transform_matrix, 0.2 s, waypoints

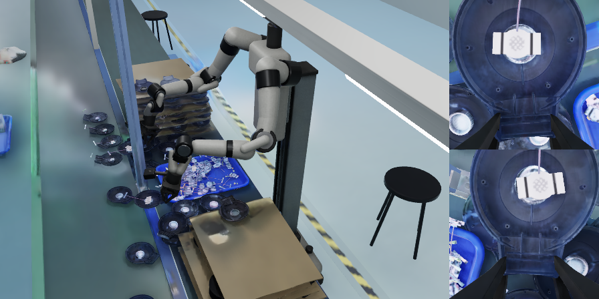R 564 -186 130, 32 14 -94, 37 -93 -1, 41. L 554 226 130, 32 -11 -94, -33 -95 0, 42. Base. Camera 769 1531 1245, -27 -78 -56, -94 33 0
right matrix: 0.873 0.366 0.323 0.564 0.340 -0.931 0.136 -0.186 0.351 -0.009 -0.936 0.130; gripper: 0.041
left matrix: 0.891 -0.326 0.316 0.554 -0.309 -0.945 -0.105 0.226 0.333 -0.004 -0.943 0.130; gripper: 0.042
base: 0.000 0.000 0.000

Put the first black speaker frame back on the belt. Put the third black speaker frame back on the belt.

right matrix: 0.875 0.370 0.313 0.563 0.344 -0.929 0.137 -0.186 0.341 -0.012 -0.940 0.130; gripper: 0.000
left matrix: 0.893 -0.323 0.314 0.554 -0.309 -0.946 -0.096 0.226 0.328 -0.011 -0.945 0.131; gripper: 0.000
base: 0.010 0.000 0.000
